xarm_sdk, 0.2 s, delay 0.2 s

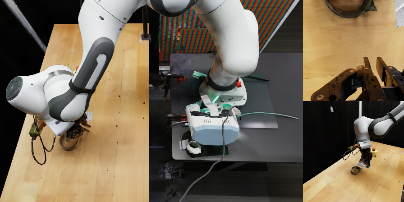R 555 245 97, -28 -2 -96, -6 -100 4, 18. Camera 266 491 865, 3 -45 -89, -100 -6 0
arm.set_servo_cartesian([555.0, 245.2, 96.8, 177.9, 16.2, -4.0])
arm.set_gripper_position(171)

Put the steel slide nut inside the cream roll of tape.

arm.set_servo_cartesian([495.7, 236.2, 103.7, 179.4, 21.1, -3.2])
arm.set_gripper_position(176)
